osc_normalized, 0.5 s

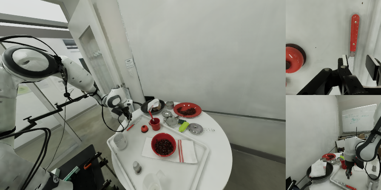R 541 168 111, 3 3 -100, -8 100 3, 31. Camera 304 -470 592, 55 74 -38, 71 -66 -25

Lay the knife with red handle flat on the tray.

[0.015, 0.025, -0.001, -0.003, 0.001, 0.004, 0.26]
